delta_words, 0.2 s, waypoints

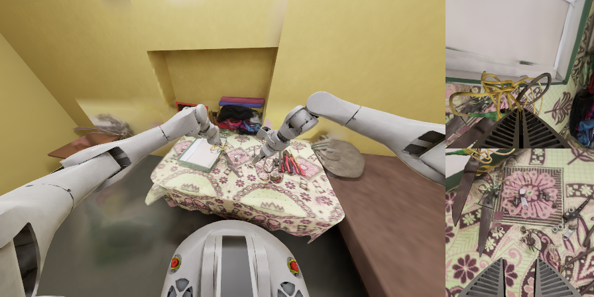R 183 501 511, -24 91 33, 82 0 58, 40. L -28 475 640, 27 82 51, 5 -54 84, 1. Base. Camera 617, -1 62 78, 100 2 0

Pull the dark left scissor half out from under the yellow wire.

R left 20 down 11 near 5 tipnear 3 tipright 1 close 1 L left 29 near 8 close 1 B500500500
